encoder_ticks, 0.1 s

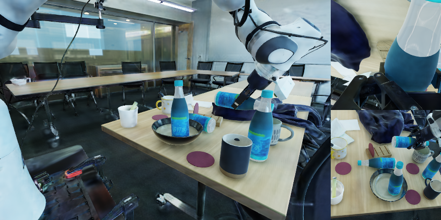R joints -28 55 25 -70 20 121 -128, 772 -23 136, 14 58 -80, -96 -13 -26, 66. Camera 91 -380 325, 60 74 -30, 78 -62 0
1730,2674,2329,1251,2272,3419,597,66

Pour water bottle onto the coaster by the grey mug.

1731,2675,2328,1252,2272,3419,598,26
